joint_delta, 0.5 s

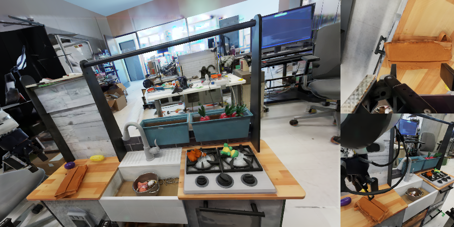R joints 36 48 -1 -94 -16 139 112, 564 359 162, 7 -16 -98, 91 42 -1, 66. Camera 231 -327 453, 90 24 -38, 17 -96 -21

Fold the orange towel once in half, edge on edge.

R499497500497502500499499
